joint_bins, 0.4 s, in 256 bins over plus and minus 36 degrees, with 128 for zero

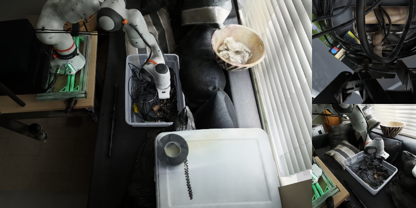R joints -4 62 -13 -104 32 169 5, 561 -222 -182, 8 -10 -99, 71 70 -2, 46. Camera 472 -891 1128, 2 45 -89, 100 -6 -1

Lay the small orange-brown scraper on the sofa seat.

129 128 127 127 130 128 127 135
